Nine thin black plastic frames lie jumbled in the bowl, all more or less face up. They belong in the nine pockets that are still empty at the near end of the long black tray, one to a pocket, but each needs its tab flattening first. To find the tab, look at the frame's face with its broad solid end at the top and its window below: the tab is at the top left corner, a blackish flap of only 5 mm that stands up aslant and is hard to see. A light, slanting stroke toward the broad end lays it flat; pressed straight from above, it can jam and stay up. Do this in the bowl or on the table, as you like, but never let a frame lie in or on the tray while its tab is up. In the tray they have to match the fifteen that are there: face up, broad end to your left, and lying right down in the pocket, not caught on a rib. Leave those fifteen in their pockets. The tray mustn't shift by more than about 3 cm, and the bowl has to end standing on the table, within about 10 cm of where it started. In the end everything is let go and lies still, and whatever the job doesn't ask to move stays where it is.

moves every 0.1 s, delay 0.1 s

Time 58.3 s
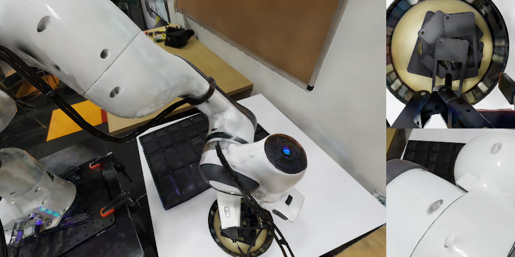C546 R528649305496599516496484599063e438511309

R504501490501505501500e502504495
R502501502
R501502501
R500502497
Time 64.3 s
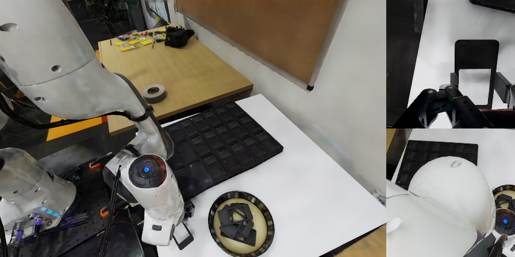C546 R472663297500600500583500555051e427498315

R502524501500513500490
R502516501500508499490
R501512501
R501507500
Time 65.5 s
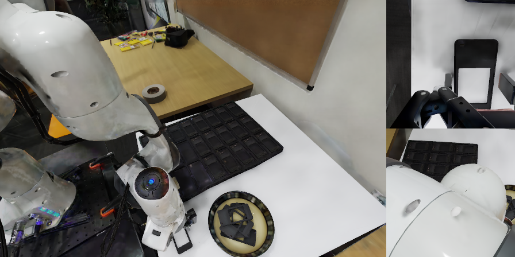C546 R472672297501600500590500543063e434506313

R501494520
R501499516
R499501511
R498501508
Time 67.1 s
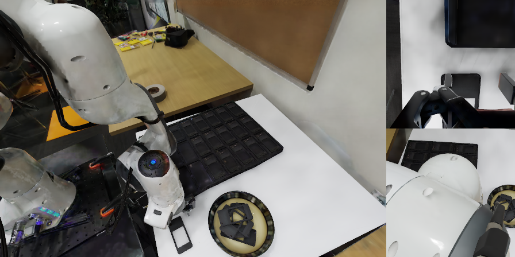C546 R471673309500600500590500543063e434506318

R500503500
R500503500
R500503500
R500503500
R500503500
R500498501
R500494501
R500493492
R500494483
R500498476
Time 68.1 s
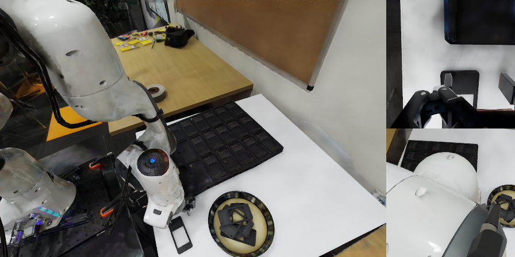C546 R471671306500600499590500543063e433505318

R501499478
R501500483
R501502486
R500505492
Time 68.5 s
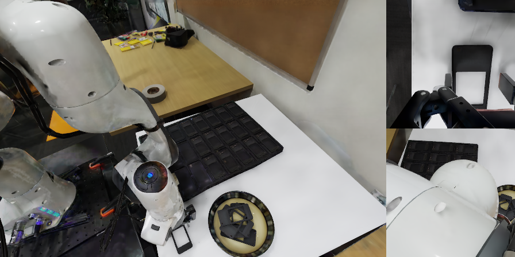C546 R471671298500600500590500543063e433505313

R500508497
R500507501
R501505501
R501502500500501500472
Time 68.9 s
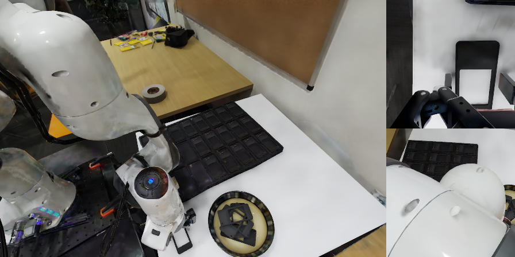C546 R471673297500600500590500543063e435507312

R501501500500501500472
R501501500500500500474
R500501500500500500484
R500501500500500500484
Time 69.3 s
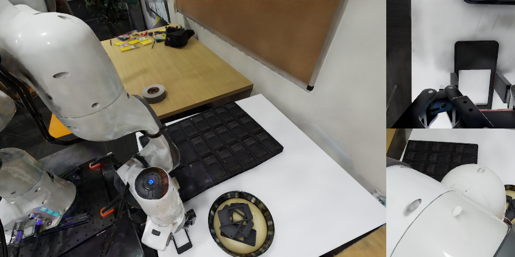C546 R471674297500600500591500542051e434506312

R500501500500500500484
R500490500
R500479500
R499463501
R498456502
R497473501
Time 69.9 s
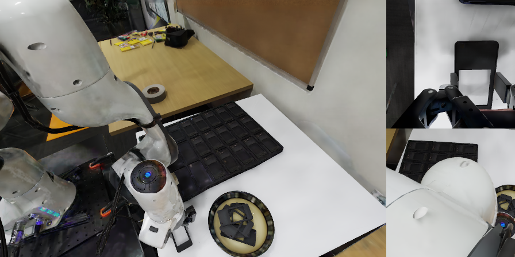C546 R472664297501600500591499542051e429501315

R497492500
R497504497
R500501498
R501498501
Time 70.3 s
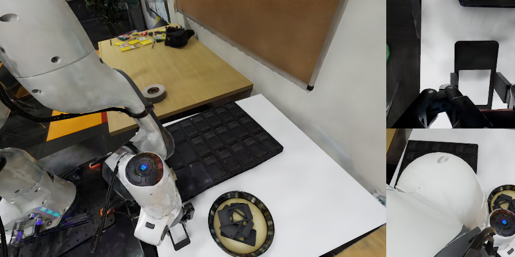C546 R472660297500600500591500542051e425496318

hold
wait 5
R501500502e500500501
R504500509e500500503
R509500520e501501507
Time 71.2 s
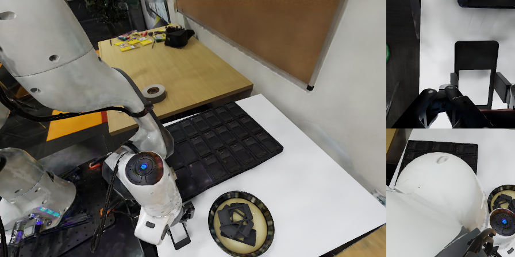C546 R472660298500600500591500542051e424496318

R514501531501499500490e501502511
R516501538e502503514
R516502544e503504516
R515502551500500501490e502504518
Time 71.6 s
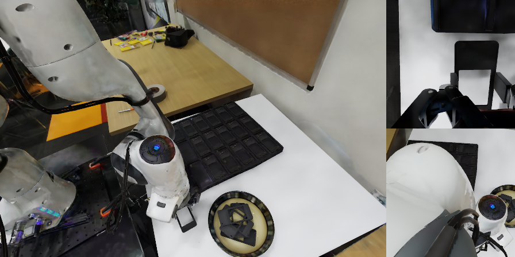C546 R477659311500600501590499543051e424496322

R512502557e502505519
R511502559e501505520
R507502560e500505520
R503502561e499505521
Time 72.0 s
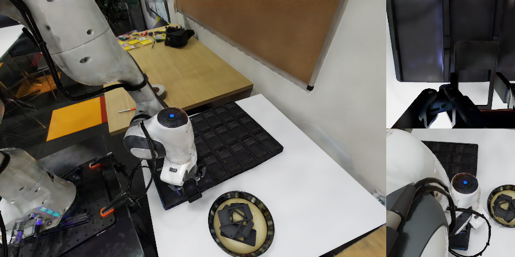C546 R482660338499600501590500544051e424498331

R500501560e498505520
R497500556e498504519
R495501552e497504518
R493501547e497504517
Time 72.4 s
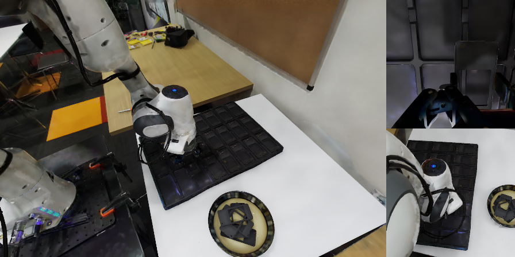C546 R480659362499600501590500543051e423499339

R493501541499500500490e497504515
R493500533e498503512
R495500524e499503508
R497501513e500502505
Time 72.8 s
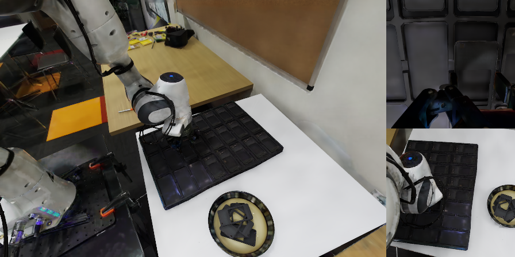C546 R477659377499600501590500544051e421500343

R500502505e501502502
R501502501
R501502501
R501502501
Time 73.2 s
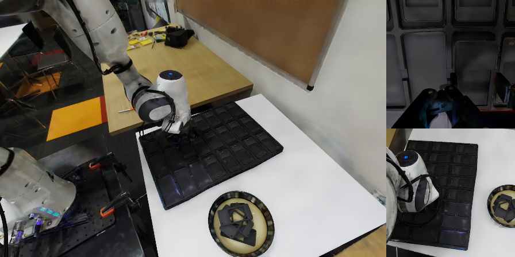C546 R477659378499600500590500543051e421500344

R501502501
hold
hold
hold
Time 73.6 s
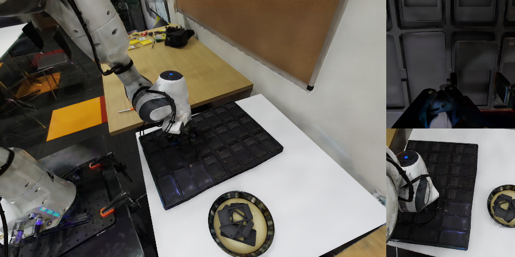C546 R477659378499600500590500543051e422501345

hold
R500507500
R500513500
R501514501
R501510501
R501505500
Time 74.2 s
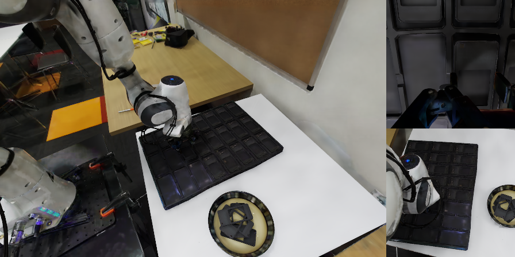C546 R477664378499600500590501543051e424504346

R500504500
R501502500499500499514
R501500500499500499512
R500500500500500499512
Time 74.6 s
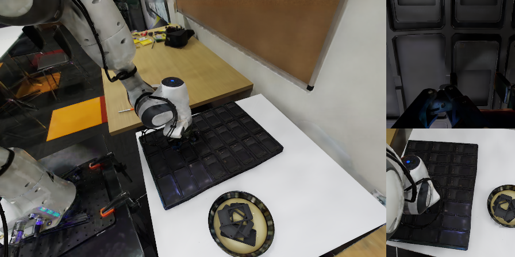C546 R477665378500600500590500543055e424505346

R500501499500500500505
R500490499
R500478501
R499466501500492500500
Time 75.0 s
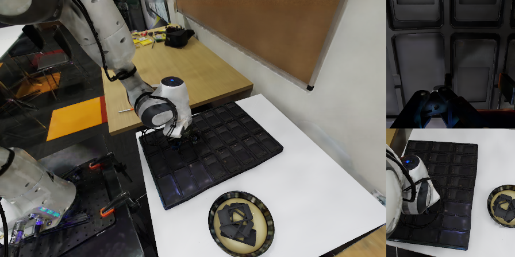C546 R478662378500600500590500544063e422502345

R497464498500485499500
R497480497500491499500
R498495498
R499503501
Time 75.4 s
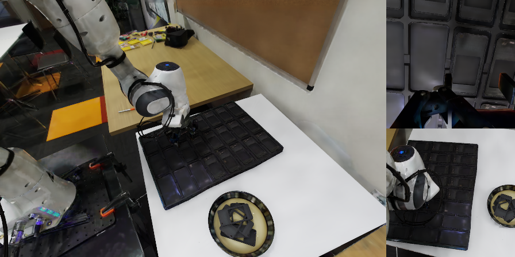C546 R477652378501600500584499555063e417496341

R501501501
hold
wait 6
Re501500499
R503500498500498500500e502500498
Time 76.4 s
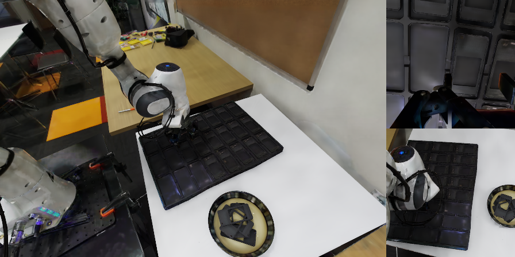C546 R477652378501600500584499555063e418496341

R506500495500496500500e503501497
R510500491501494500500e504501496
R513500489501493500500e506502495
R516501487501492500500e507503494
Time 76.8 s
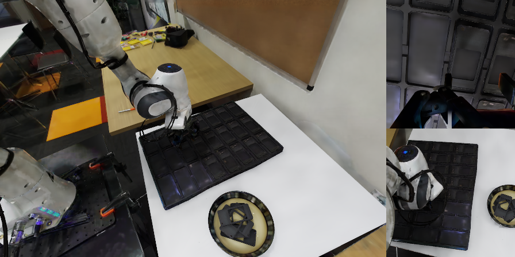C546 R480652375502600500580499560063e418496340

R518501485500490500500e508504493
R519501482500489500500e509504492
R521500480501488500500e509504490
R522501477501488500500e509504489
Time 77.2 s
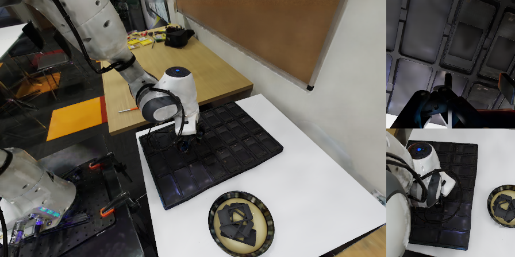C546 R487652368502600501570498571063e421497337

R522502475501487500500e510505489
R522501474501486499500e509505488
R522500471501485499500e509504487
R522500469500485499500e509504486
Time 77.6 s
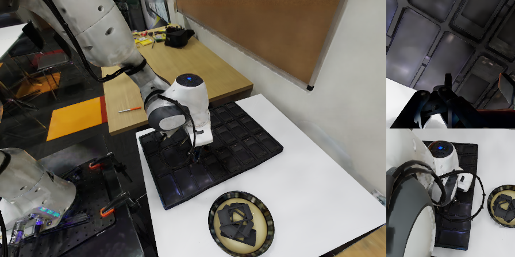C546 R496652356503600502554497584063e424498332

R522501468500485499500e509505486
R521501468500484499500e509505486
R520501466501485499500e508505485
R519500466501485499500e507505485
